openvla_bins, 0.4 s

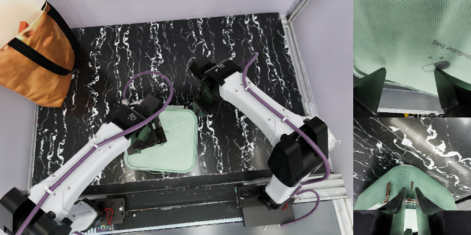R 84 -23 711, 0 24 97, 69 71 -17, 14. L -95 97 663, 0 22 98, 94 -32 8, 75. Camera 768, 0 -23 -97

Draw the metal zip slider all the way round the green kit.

127 128 128 128 124 111 42 128 128 128 128 128 128 221
